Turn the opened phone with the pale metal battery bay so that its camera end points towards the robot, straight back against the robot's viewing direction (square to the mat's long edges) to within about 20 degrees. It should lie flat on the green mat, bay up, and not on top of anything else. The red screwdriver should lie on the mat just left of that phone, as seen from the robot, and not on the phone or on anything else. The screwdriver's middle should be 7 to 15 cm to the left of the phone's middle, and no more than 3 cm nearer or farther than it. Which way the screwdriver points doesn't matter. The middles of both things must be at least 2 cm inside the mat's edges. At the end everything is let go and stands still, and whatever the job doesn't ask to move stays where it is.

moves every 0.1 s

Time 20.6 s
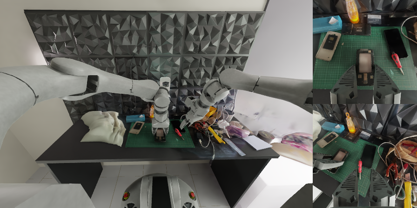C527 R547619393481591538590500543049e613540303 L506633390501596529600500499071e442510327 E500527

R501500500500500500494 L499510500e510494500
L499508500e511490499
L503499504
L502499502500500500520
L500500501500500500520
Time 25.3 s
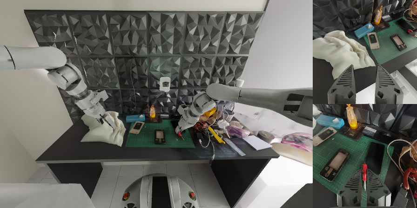C527 R539634397481590539590500544017e607545307 L427605379515594530590500457089e387493285 E500527

R501486498
R494476499499500500500
R489471500
R469479500498499499500
R452489498497498498500
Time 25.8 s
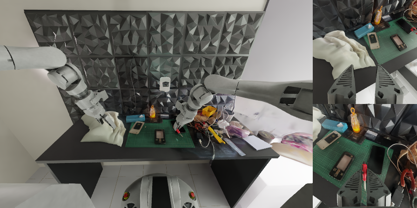C527 R532626396482592536590500544017e602542311 L427605379515594530590500457089e387493285 E500527

R439496495496497498500
R435498494496497498500
R433498495496497498500
R432498495496497498500
R436500495496497498500
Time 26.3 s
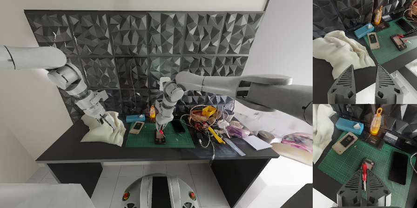C527 R503627394485595529588500547017e578540323 L427605379515594530590500457089e387493285 E500527

R439502494496497498500
R449506494498498499500
R456510494e461496501
R469511495e474496500
R475503499
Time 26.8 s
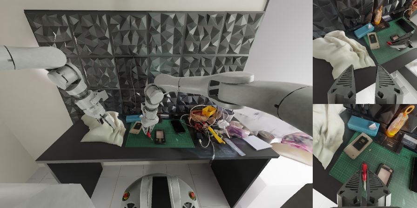C527 R483631392487596526587499549017e558539325 L427605379515594530590500457089e387493285 E500527

R486501499
R493500499
R497500500
R498500500
R498500499
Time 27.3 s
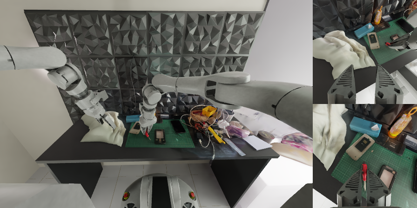C527 R481631392486596526587499549017e556540325 L427605379515594530590500457089e387493285 E500527

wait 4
R500505500
R500510500
R501511501
R500509501
R500506501
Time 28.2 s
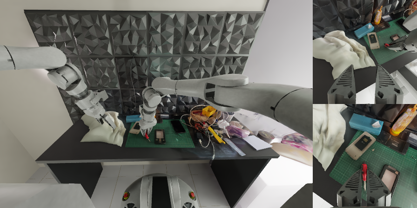C527 R481635391486596525587500549017e555541324 L427605379515594530590500457089e387493285 E500527

R500504501
R500502501500499500524
R500501502500499500524e498494501
R501500501500500499516e499493502
R498495502
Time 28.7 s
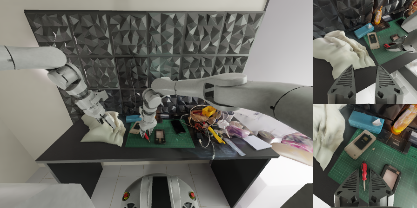C527 R481637391486596525587500549039e555540325 L427605379515594530590500457089e387493285 E500527

R498488502
R499481501
R501471499
R503464498
R511461490
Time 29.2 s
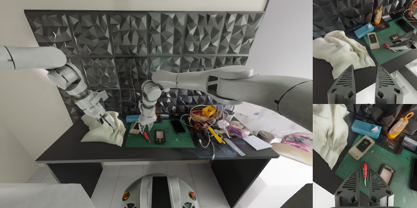C527 R481625389486596525587500549040e558534326 L427605379515594530590500457089e387493285 E500527

R518461482
R522468481e541467502
R521474481e538464500
R516476488
R513482491
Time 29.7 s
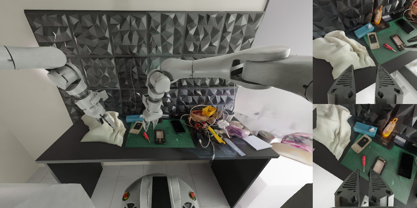C527 R489612380486596525587500550040e573523326 L427605379515594530590500457089e387493285 E500527

R508492495
R504497499e504487499
Re501489500
R498496501
R498499499
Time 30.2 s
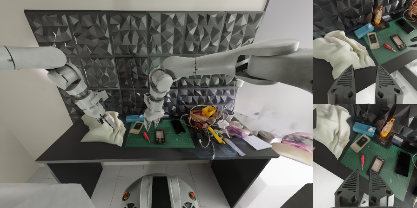C527 R491611379486596526587499549040e575519326 L427605379515594530590500457089e387493285 E500527

hold
hold
hold
hold
hold
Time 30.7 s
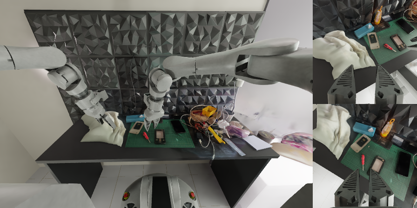C527 R491611379486596526587500549040e575519326 L427605379515594530590500457089e387493285 E500527

hold
hold
hold
hold
hold
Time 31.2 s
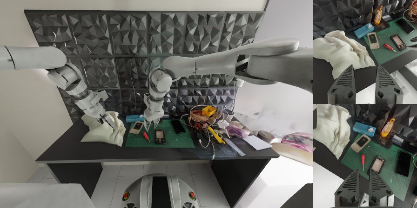C527 R491611379486596525587500549040e575519326 L427605379515594530590500457089e387493285 E500527

hold
hold
hold
hold
hold
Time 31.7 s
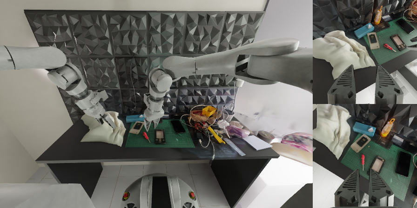C527 R491611379486596525587500549040e575519326 L427605379515594530590500457089e387493285 E500527

done
